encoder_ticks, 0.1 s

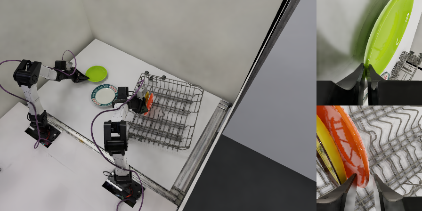R joints 34 103 71 -25 46 24, 397 -176 118, 72 -38 -58, -23 -92 33, 23. L joints 21 112 49 19 33 -63, 432 347 28, 76 -29 -58, 55 -20 81, 5. Camera -151 -598 1257, 45 28 -85, 53 -85 0
2438,3215,2850,1767,2576,2316,23,2289,3327,2605,2269,2421,1334,5

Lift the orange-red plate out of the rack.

2426,3236,2884,1757,2581,2320,16,2292,3338,2611,2281,2422,1331,0
